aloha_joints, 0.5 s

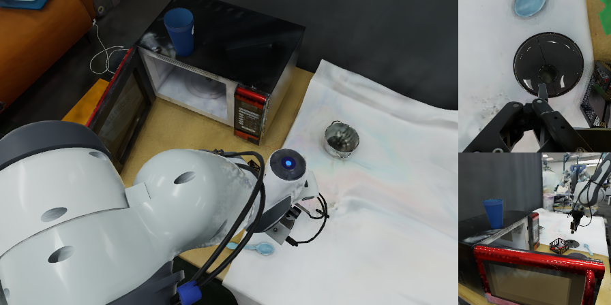R joints -30 41 10 -117 -14 162 -12, 570 -190 124, 8 -1 -100, -2 100 -1, 51. Camera 288 -253 966, 36 30 -89, 64 -77 0
[-0.519, 0.720, 0.172, -2.036, -0.249, 2.823, -0.205, 0.57]

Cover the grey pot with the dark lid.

[-0.510, 0.798, 0.167, -1.907, -0.235, 2.715, -0.203, 0.56]
